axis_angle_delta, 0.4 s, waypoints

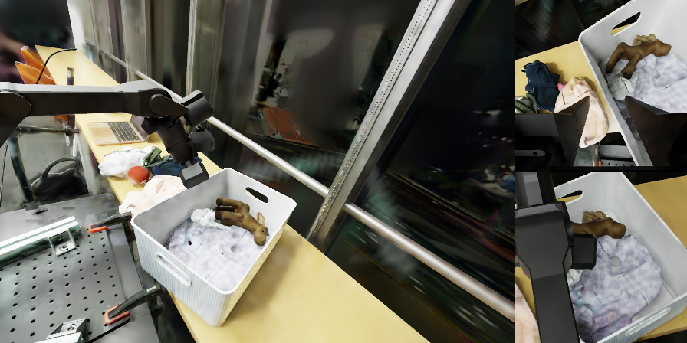R 508 78 213, 46 15 -87, -3 -98 -19, 53. Camera 292 -401 545, 61 63 -48, 78 -58 22

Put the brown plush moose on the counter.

position: 3.3 -8.0 -2.7; rotation: 0.28 0.02 -0.96 16.9; gripper: 5.3
